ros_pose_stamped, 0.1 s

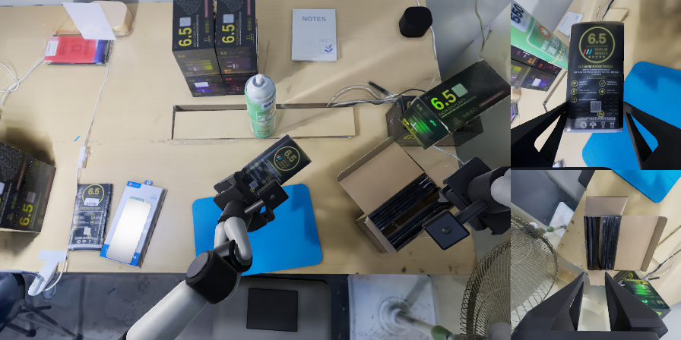R 376 -284 220, -1 -1 -100, 78 63 -1, 32. L 421 74 102, 74 -21 -64, -60 -64 -48, 83. Camera 267 35 750, 29 5 -96, 6 -100 -4
right_pose: {position: {x: 0.3765, y: -0.2844, z: 0.2199}, orientation: {x: -0.432, y: -0.902, z: 0.005, w: 0.004}}
right_gripper: {position: 0.0316}
left_pose: {position: {x: 0.4215, y: 0.0740, z: 0.1019}, orientation: {x: -0.804, y: 0.417, z: -0.415, w: 0.083}}
left_gripper: {position: 0.0833}

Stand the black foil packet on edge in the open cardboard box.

right_pose: {position: {x: 0.3869, y: -0.2481, z: 0.2383}, orientation: {x: -0.429, y: -0.903, z: 0.003, w: 0.003}}
right_gripper: {position: 0.0323}
left_pose: {position: {x: 0.4255, y: 0.0574, z: 0.1243}, orientation: {x: -0.726, y: 0.474, z: -0.472, w: 0.157}}
left_gripper: {position: 0.0702}
